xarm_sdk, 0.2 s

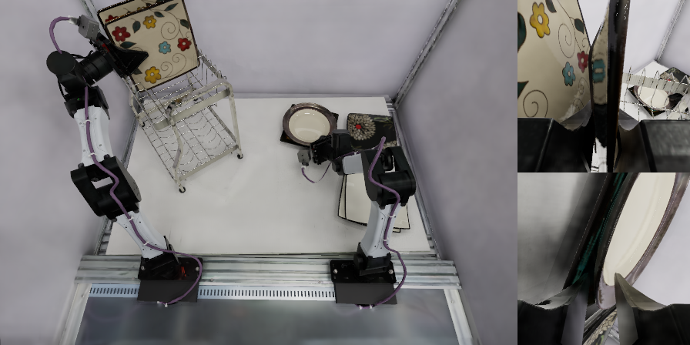R 497 -220 37, 72 38 -59, 52 26 81, 27. L 495 355 452, 70 -70 12, -71 -70 10, 13. Camera -171 15 969, 49 1 -87, 2 -100 -1
right.set_servo_cartesian([496.8, -219.8, 37.3, 126.0, -0.6, 117.4])
right.set_gripper_position(258)
left.set_servo_cartesian([495.3, 354.9, 452.5, 38.2, -81.0, 96.5])
left.set_gripper_position(124)

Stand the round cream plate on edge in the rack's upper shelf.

right.set_servo_cartesian([503.8, -213.8, 35.9, 126.3, -0.4, 117.2])
right.set_gripper_position(216)
left.set_servo_cartesian([481.7, 345.8, 451.4, 13.5, -82.0, 119.8])
left.set_gripper_position(0)
